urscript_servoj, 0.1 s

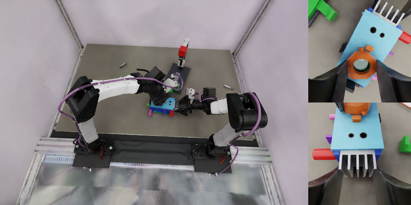R joints 6 90 22 21 -68 -46, 245 -130 48, 16 95 -27, 99 -16 0, 49. L joints -50 101 73 -28 10 15, 259 -29 98, 21 -53 -82, -93 -37 1, 49. Camera -192 -1 869, 49 1 -87, 4 -100 2
servoj([0.1062, 1.5785, 0.3889, 0.3704, -1.1784, -0.7977]) # right
rq_move(112) # right
servoj([-0.8644, 1.7703, 1.2684, -0.4848, 0.1792, 0.2663]) # left
rq_move(113) # left

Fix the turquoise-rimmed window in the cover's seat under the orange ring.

rq_move(155) # right
servoj([-0.8599, 1.7794, 1.2642, -0.4770, 0.1722, 0.2645]) # left
rq_move(155) # left
